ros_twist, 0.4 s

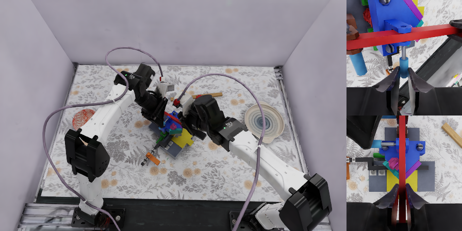R 333 -20 185, 46 60 -65, 80 -60 2, 10. L 339 72 170, -8 -54 -84, -52 -69 50, 12. Camera -5 10 909, 46 2 -89, 2 -100 0

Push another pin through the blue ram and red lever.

right_twist: {linear: {x: 0.000, y: 0.000, z: 0.000}, angular: {x: 0.00, y: 0.00, z: 0.00}}
right_gripper: {position: 0.000}
left_twist: {linear: {x: 0.018, y: -0.012, z: 0.001}, angular: {x: 0.00, y: 0.00, z: 0.00}}
left_gripper: {position: 0.000}
